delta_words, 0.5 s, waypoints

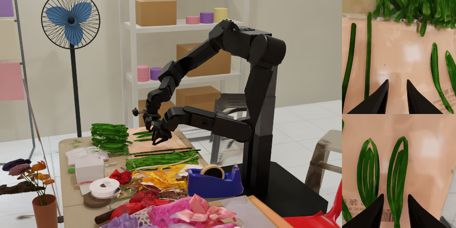R -112 794 1945, -17 98 -6, -38 -1 93, 36. L -79 777 1751, -56 82 16, -18 -30 94, 28. Camera 821, 0 34 94, 100 0 0

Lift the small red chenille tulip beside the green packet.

R left 5 up 35 near 5 cw 1 open 2 L right 10 up 20 near 10 tipright 1 open 6
